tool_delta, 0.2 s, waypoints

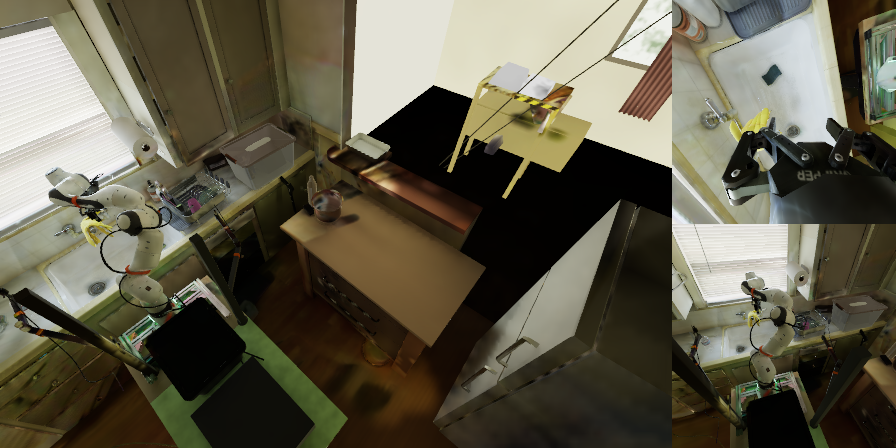R -1354 1338 1172, 10 99 1, 51 -4 -86, 84. Camera 1649, 0 77 64, 100 0 0

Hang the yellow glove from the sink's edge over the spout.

R498504501504500502500
